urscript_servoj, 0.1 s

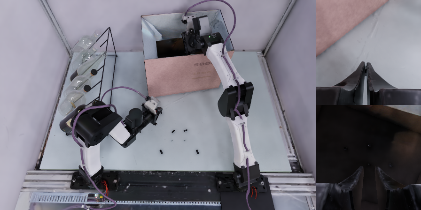R joints 18 141 147 -47 -6 -4, 589 -99 188, 69 33 -65, 42 -91 0, 19. L joints -40 110 26 73 0 0, 329 32 53, 76 -63 -18, -64 -77 0, 3. Camera -183 9 954, 51 3 -86, 2 -100 -3
servoj([0.3205, 2.4655, 2.5723, -0.8221, -0.0966, -0.0765]) # right
rq_move(198) # right
servoj([-0.6907, 1.9127, 0.4465, 1.2731, -0.0030, -0.0015]) # left
rq_move(245) # left

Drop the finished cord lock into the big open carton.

servoj([0.3205, 2.4741, 2.5796, -0.8287, -0.0966, -0.0765]) # right
rq_move(197) # right
servoj([-0.6907, 1.9127, 0.4468, 1.2746, -0.0030, -0.0035]) # left
rq_move(255) # left
